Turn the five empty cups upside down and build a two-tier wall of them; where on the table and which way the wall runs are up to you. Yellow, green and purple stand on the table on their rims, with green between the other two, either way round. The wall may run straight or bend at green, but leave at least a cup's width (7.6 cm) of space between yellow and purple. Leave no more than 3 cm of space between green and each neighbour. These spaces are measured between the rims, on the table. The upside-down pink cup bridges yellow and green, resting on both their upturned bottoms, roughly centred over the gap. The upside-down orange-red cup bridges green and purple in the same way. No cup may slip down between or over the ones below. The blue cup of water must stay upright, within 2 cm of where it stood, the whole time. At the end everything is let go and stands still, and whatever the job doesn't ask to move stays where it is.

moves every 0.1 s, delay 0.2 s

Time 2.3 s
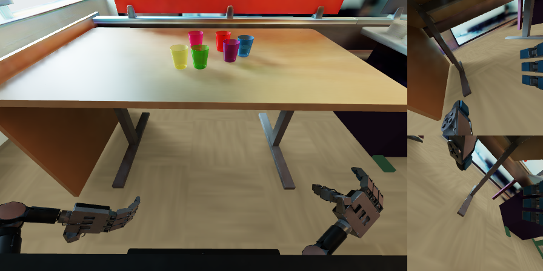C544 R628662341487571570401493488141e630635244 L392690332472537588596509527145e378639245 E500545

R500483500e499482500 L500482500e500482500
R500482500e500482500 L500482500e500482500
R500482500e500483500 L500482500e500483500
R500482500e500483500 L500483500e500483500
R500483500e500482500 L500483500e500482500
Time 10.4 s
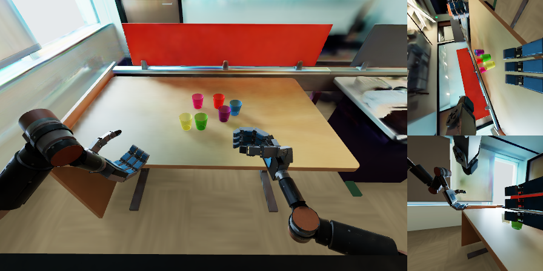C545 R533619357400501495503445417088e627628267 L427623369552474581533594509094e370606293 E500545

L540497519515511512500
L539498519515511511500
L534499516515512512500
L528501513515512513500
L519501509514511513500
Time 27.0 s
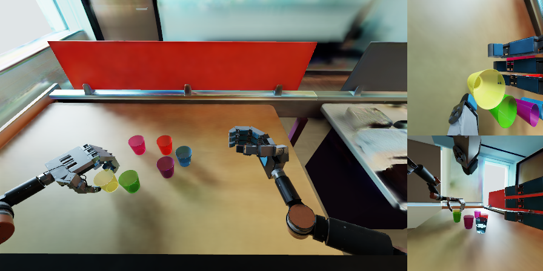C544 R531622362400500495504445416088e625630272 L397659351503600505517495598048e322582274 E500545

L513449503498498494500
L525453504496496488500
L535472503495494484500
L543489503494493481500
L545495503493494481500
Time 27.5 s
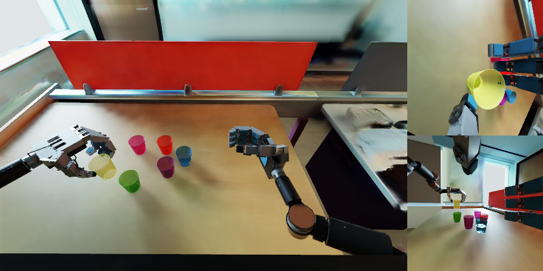C544 R531622362400500495504445416088e625630272 L405635352515599501512497599048e319572272 E500545

L544497503493494481500
L544498502493494481500
L544498501493493481500
L545498502493493480500
L545498502492494480500
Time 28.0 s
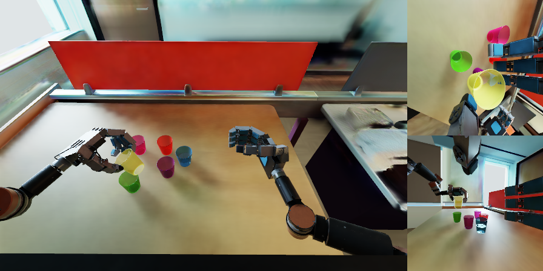C544 R531622362400500495504445416088e625630272 L429632354551586493499509600048e329582286 E500545

L544498502492494481500e536531518
L545497502493493481500e540532516
L546497501493493481500
L545498501493494480500
R489504494500504499500 L544498502493494480500
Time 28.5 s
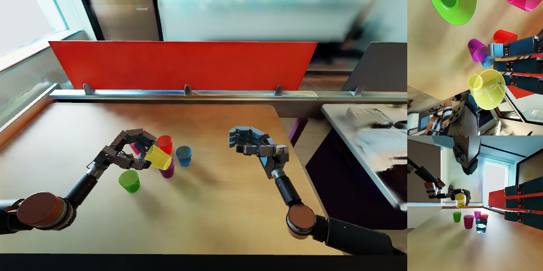C544 R531622362400500495504445416088e625630272 L450630355577563491492523597048e346599294 E500545

R478509487500508498500 L544498502492493481500
R475509485499508498500 L544498502493493481500e556526495
R477508487499508499500 L544497502493493481500e558522491
R486504492500504500500 L539497501494494484500
R495501497 L533498501494495486500
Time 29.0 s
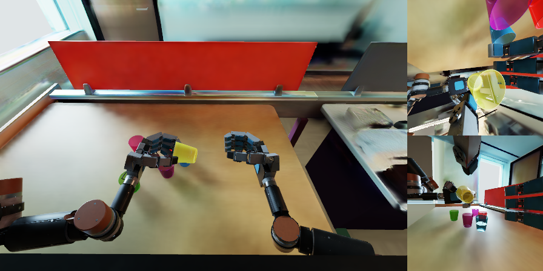C544 R523625358400503507493445417088e613633268 L477629357597524498492542591048e376618292 E500545

L527499501495496489500
L522498501497497490500
L512499500498498495500
L503500499
hold
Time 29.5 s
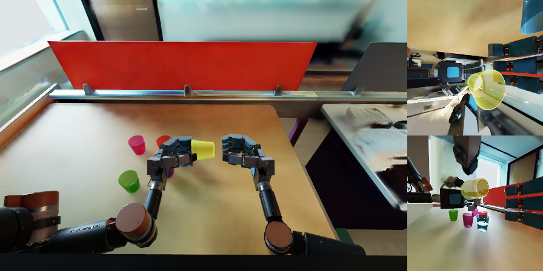C544 R521626357400503509491445417088e608633267 L492628357600502504495551586048e398624286 E500545

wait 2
R492500501500499500500
R483500502500497500500
R480500501
R480500500
R482499499
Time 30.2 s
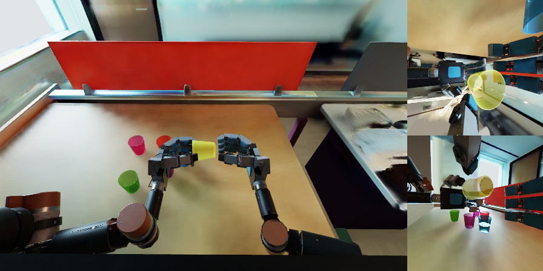C544 R517626357400503506493445417088e606633268 L492628357600502505495551586048e399624285 E500545

R484499499
R488500500e492494508
R490500500e495494509
R494502503500499499460
R499504506500500500460
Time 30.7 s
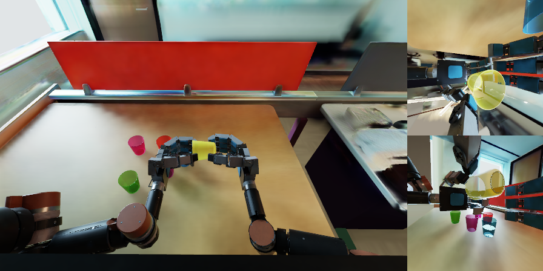C544 R508627357400503506493445417088e598631271 L492628357600502505495551586048e399624285 E500545

R500502504500500500494
R499500501500500499490
L500500499500501500540
L500499498500501500540
L500498498500500500524
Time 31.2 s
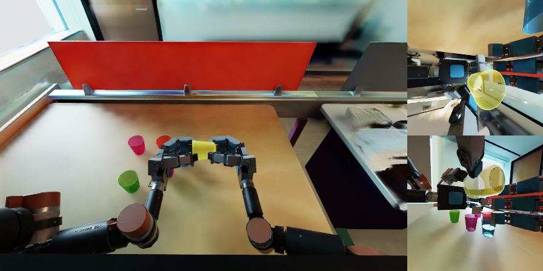C544 R507627359400503506493445417039e598629273 L492628357600502505495551586057e398624285 E500545

Re503497506 L500498497500500500513e500504495
R514498500e518499508 L485499498500500500506e484505496
R528496501501499498500 L469501499
R524502505501500490500 L461502498502503506500
R515508507501500482500 L456503497503507512500
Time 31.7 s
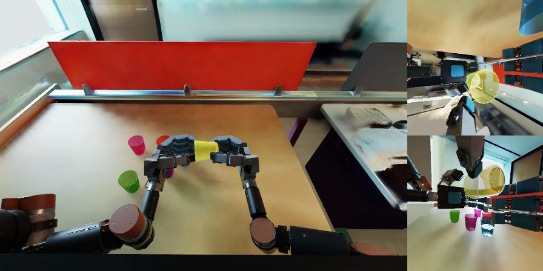C544 R510627358400504505493446416040e601629274 L488627356600502505495551586090e393624285 E500545

R511509508501499480500 L461503498503509516500
R510509508501499480500 L469503498504510519500
R509509507501500480500 L472502498504511519500
R509509507501500480500 L471502498504511519500e456455519
R509509507501499480500 L471502498505510519500e462452516
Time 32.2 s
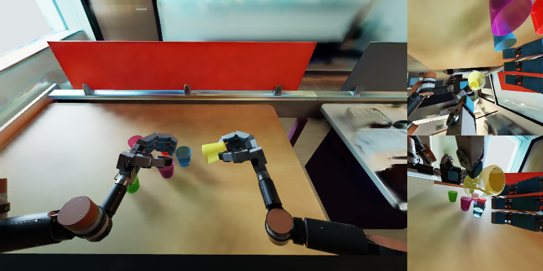C544 R518631362408540505475453415039e612628278 L468629355595529490496545589092e364614292 E500545

R509510508501499480500 L471502498505510520500
R509509508501499480500 L471502498506511519500
R508509507502499479500 L471503498507511519500
R508510507502499480500 L471505498508510519500
R508510507501499480500 L471504498509510518500
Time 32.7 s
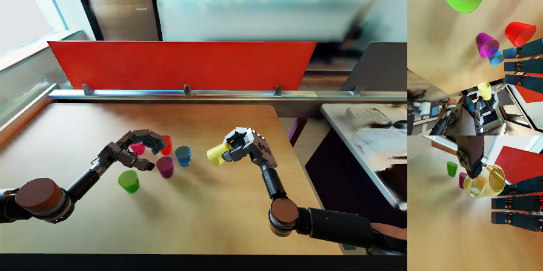C544 R523637366432573505460469414039e614624284 L453631353574563477500534594093e345592297 E500545

R508510506501500479500 L471505498509510517500
R508510506501500479500 L471506498510510517500
R508510507501499479500 L472507498512510516500
R508510507501499480500 L473507497512510515500e482496481
R507510506501499481500 L472508497512510516500e482499479
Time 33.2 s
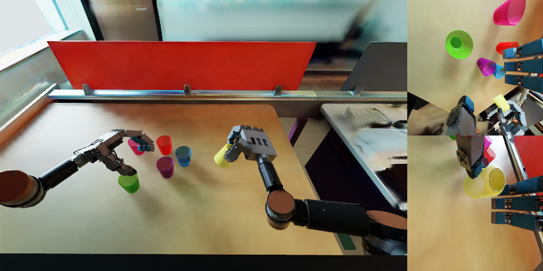C544 R528642370468595506452490413039e612619289 L437634352543588480511517598093e333577293 E500545

R507510506501499481500 L472507498512510515500
R506518505501500486500 L473508497512510515500
R503527503500500492500 L474508497512509515500
R502526500500500496500 L480517497508507511500
R502522499 L486525498505505507500e499513495
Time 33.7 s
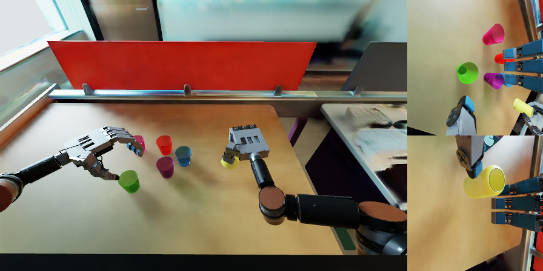C544 R532650373500600508453507412039e608616293 L423638350512599498528498596093e326575285 E500545

R502513499 L494526498503502504500e502517498
R502504500 L498524498
L500512498
L500503499
hold
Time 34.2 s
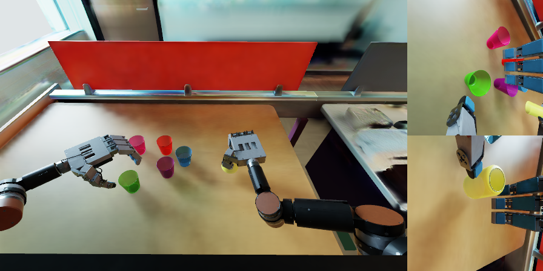C544 R532657373502600508454508412039e606617291 L418649350503600505534494594093e326580283 E500545

hold
hold
hold
hold
R499505500 L500508500
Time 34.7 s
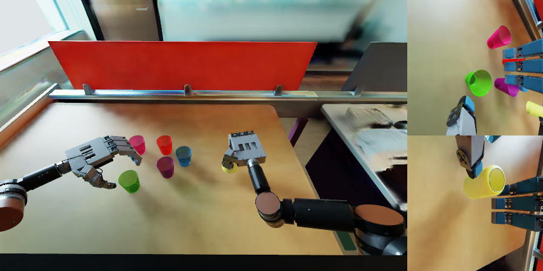C544 R532657373502600508454508412039e606617291 L418650350503600505534494594093e327581283 E500545

R499510500501500499500 L500516501
R499511500 L501519500
R499510500501500499500 L501520499
R500508500 L500517499
R500507499 L500514499
R500506499 L500512500
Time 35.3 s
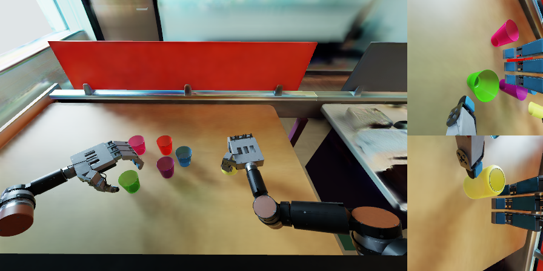C544 R532662374503599510454510412040e604618290 L418658350503600505534494594093e329585285 E500545

R500506500 L500510500
R500503500 L501505502500500500460
L502501505500500500460
R499500499500500500540 L502500503500500500496
R499500497500500500540 L501500501500500500493
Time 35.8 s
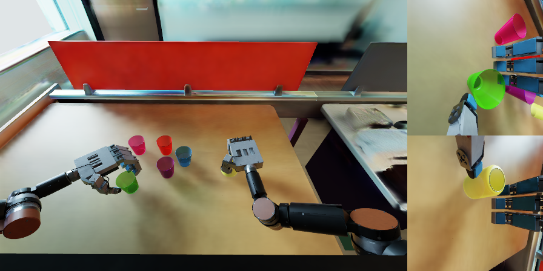C544 R532665373504599510454510412040e604619290 L418663351503600505534494594054e331588286 E500545

R499500498500500500527
R500500500500500500515
R500500500500500500506
hold
hold
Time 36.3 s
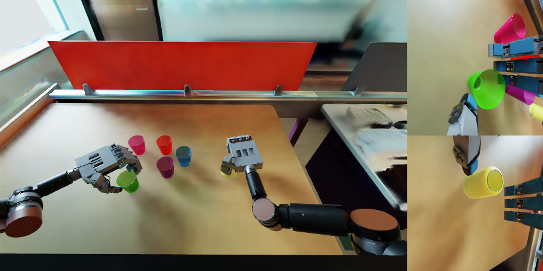C544 R532665373504599510454510412086e604619289 L419663352503600505534494594048e331588286 E500545

R499500498 L500484500
R499500497 L500469500
R499486498 L500456501
R499471500 L500446501
R499458501500501502500 L505458502499498496500
R499449500500501504500 L511474503497497493500
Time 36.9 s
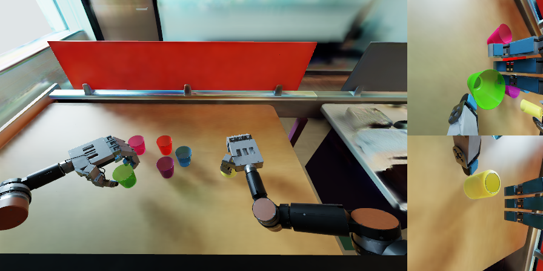C544 R531660372504599510454511412086e605618290 L419648351503600505534495594048e327581284 E500545

R497461497499500513500 L512479502497497493500
R495476494499500520500 L512478502497497493500
R497486493499501521500 L522486502494494487500
R497491493498501521500 L531493503492492482500
R497493492498501520500 L534498501491492482500
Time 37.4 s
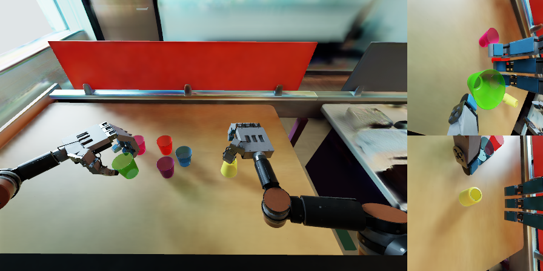C544 R529641370481598509452499412087e610617291 L426634352517599499527496596048e326577284 E500545

R497493492499502521500 L534498502491491482500
R497493493498501521500 L534498502491492481500
R496494493498501521500 L534499502491492481500
R496493493499501521500 L534499501491491482500
R496494492499501520500 L534498501491492482500
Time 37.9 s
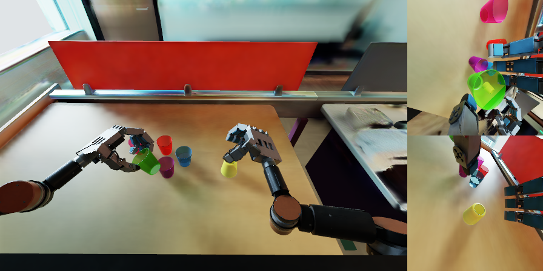C544 R527636366446584507455478413087e615622286 L442631354548587489513505599048e334588290 E500545

R497494492498501520500 L534498502491492481500
R496494492498501520500 L534498502491491481500
R496493493498501520500 L534498501491492481500e539528504
R496493493498501521500 L534498501491492481500e542526502
R496494493499501521500 L536498501492492482500
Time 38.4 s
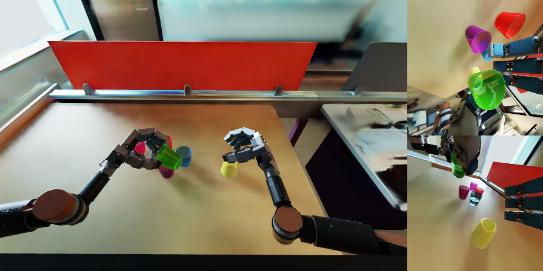C544 R524631362414551507468458415087e616627278 L462630356580558488499522597048e353609291 E500545

R495494493499501519500 L535498502491491482500
R496495493498501517500 L534498502491491482500
R496495494499501516500 L534497501491492481500
R497496495499501512500 L530498501492493484500
R497498496499500509500 L526499501493494486500
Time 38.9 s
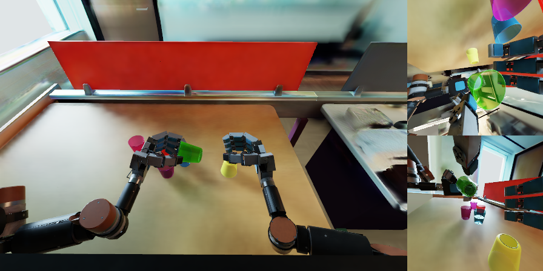C544 R522627358401514508485447416087e613631273 L481628357597524496494540591048e379622288 E500545

R499499498500500505500 L521499501495495489500
L517499501496496492500
L509499500497498495500
L502500499
hold
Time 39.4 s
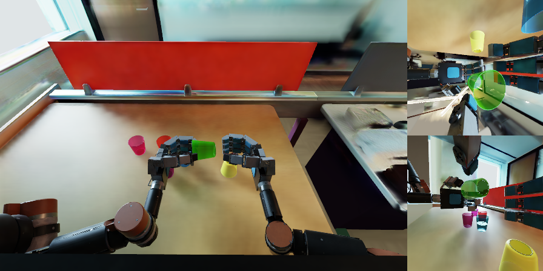C544 R521626357400503509491445417087e611631272 L492628358600502504496551586048e398627281 E500545

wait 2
R491500502500499500500
R483500504500497500500
R480499502
R479499500
R481499499
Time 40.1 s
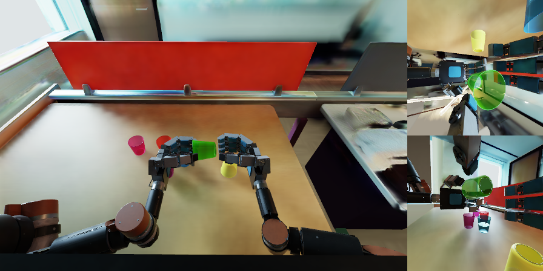C544 R516626358400503506493445417087e608631273 L493628357600502504496551586048e399627281 E500545

R485499499
R488500500
R489500500
R494501503500500499460e496495508
R499503506500500499460e500494510
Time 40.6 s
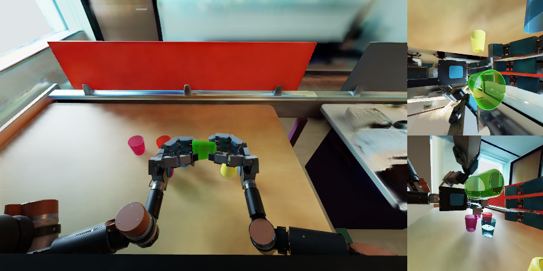C544 R508626358400503506493445417087e600629274 L493628357600502504496551586048e399627281 E500545

R499502504500499500496
R500501501500500500491
L500499499500500500540
L500498499500500500540
L500498498500500500525
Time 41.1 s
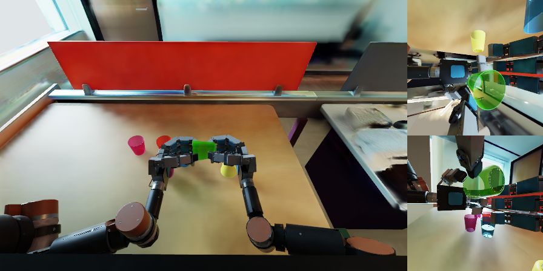C544 R507627359400503506493445417039e599628276 L492628357600502504496551586057e399627281 E500545

L500498497500500500513
R514498501 L485500498500500500505
R529495502500500498500 L470500499
R529500505501499489500e535498509 L465503501499498508500
R525505507501499481500e531494512 L465504502497497514500
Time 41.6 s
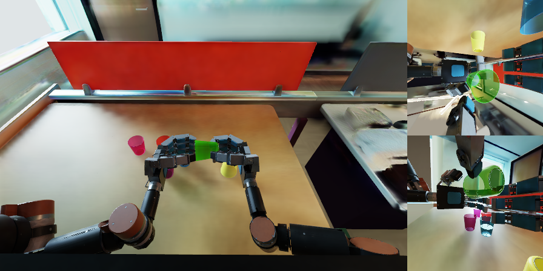C544 R511627359400504506493445417040e603628277 L488627356600501504496551586090e395627281 E500545

R523504508502500479500 L476503504496496517500
R521504508502499479500 L487505505496495521500
R521504508502499479500 L491504505496496520500
R521504508502500479500 L491503505496496520500
R521504508501499478500 L491503505496495520500
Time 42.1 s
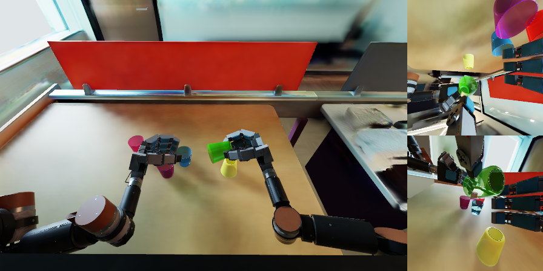C544 R524630363409541505475454415040e618625282 L475630358593534510472552581091e384624286 E500545

R521504508501499479500 L492503505495495520500e512481522
R520504508502500479500 L492503505495496521500e513478523
R520504507502499478500 L492502506496496521500
R520504507502499479500 L492503505496495520500
R520504508502499479500 L492503505496496521500
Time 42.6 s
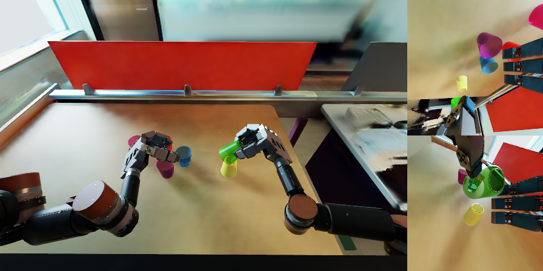C544 R536633367436576505458471414039e626619287 L469634361569571513445541573091e390616295 E500545

R519504508502499479500 L492504505496496521500
R519504508502499479500 L492504505496495520500
R519505507501499478500 L493504505495495520500e524482508
R520505507502499478500 L493504505495496521500e524482506
R517515507502499481500e499500501 L492504506496496521500
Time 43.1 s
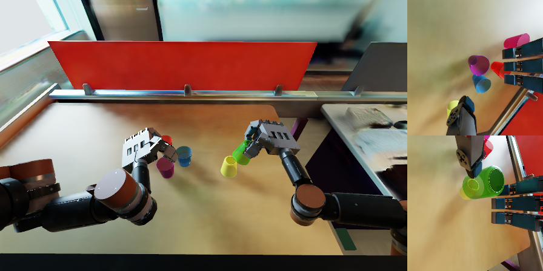C544 R546636370470595506452491413039e630613292 L464637364537592511427521565091e400609300 E500545

R515526506501500483500e497506496 L492504505496496519500
R508533503500500491500 L495513503497497514500
R502536501 L497523502498498509500
R502531500 L498525500499499505500
R501524499 L500522499
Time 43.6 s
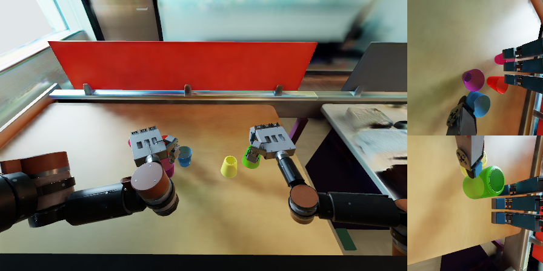C544 R554649373502600508453508412040e629613293 L460643367499600505419496558091e413603300 E500545

R500512499 L500512499
R500503500 L500503499
hold
hold
hold
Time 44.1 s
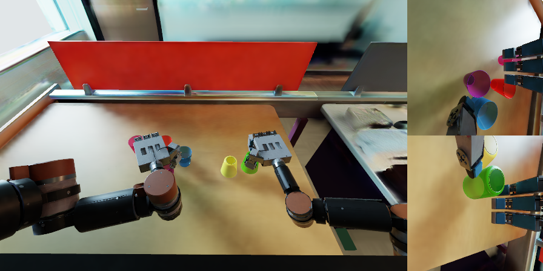C544 R555657373502600508453508412040e628615291 L459650367496600505418494558091e415606297 E500545

R499505500 L501506498500503500500
R499510501502500499500 L503512496500507500500
R499511501 L502517496500506500500
R499511500 L500520498500504500500
R500509500 L500519499
R500508500 L499516499e503511489
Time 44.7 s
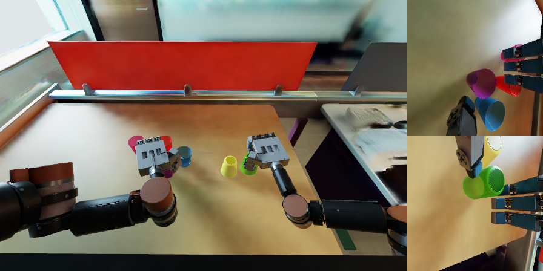C544 R554661374503600509453510412040e626616290 L461656366497600505423494564091e412608296 E500545

R500507500 L500512499e503510489
R500506500 L499511498
R500503500 L497506501499500500460
L496501504500500500460
R500500499500500499540 L497499503500499500496
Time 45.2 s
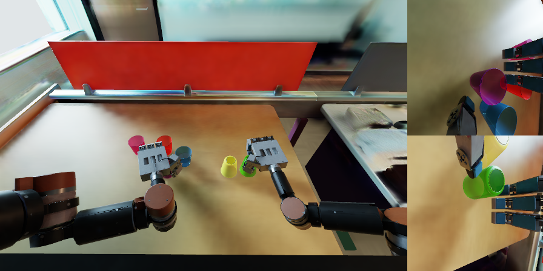C544 R554665374503600509453510412040e625617290 L460663366497600505424495565073e412613293 E500545

R499500497500500499540 L499500500500500500493
R499500498500500500528 Le499505496
R500500500500500500515 Le501504496
R500500500500500500506
hold
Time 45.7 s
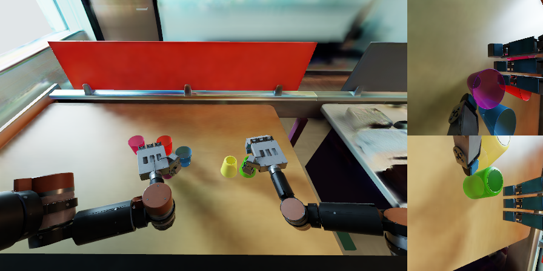C544 R554665373504599509453510412083e625617290 L459663366497600505424494565048e411613293 E500545

hold
R499500499 L500485501
R499500497 L500470500
R499486498 L500455501
R499471500 L501445502
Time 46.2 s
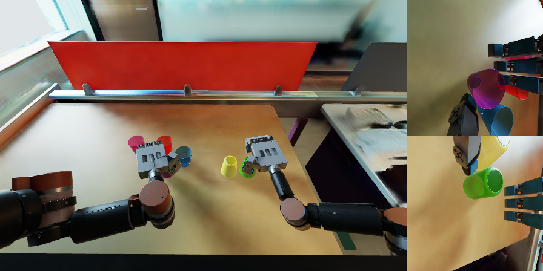C544 R554665373504599509453510412086e625617290 L459658366496600504424494565048e410612294 E500545

R498457500500500503500 L507449501502501491500
R497449499500500504500 L512456499503502484500
R492461496500501512500 L513475497504503481500
R485475494499501521500 L515492497504504478500
R485486493498501521500 L515498495503504479500
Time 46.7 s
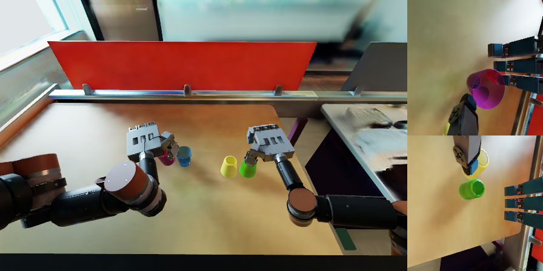C544 R552646372498600509453507412087e628614292 L463634366513599507425505566048e405606301 E500545

R486491492499501521500 L515498495504503479500
R486492492499501521500 L515498496504503479500
R486493492498501520500 L515499496503504479500
R485493492498501520500 L514499496503504479500
R486493492499501521500 L514498495504504479500
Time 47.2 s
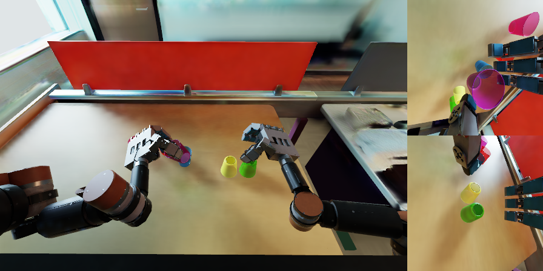C544 R543638368457590508453485413087e629618287 L473631363555583511439530573048e398614297 E500545

R486493492499501521500 L515499495504503480500
R485493492498501520500 L515500495503503480500e495508492
R485493492498501521500 L515499495503504479500e496506493
R485493493498501521500 L515498496504504480500
R485494493499501520500 L515499496504504480500
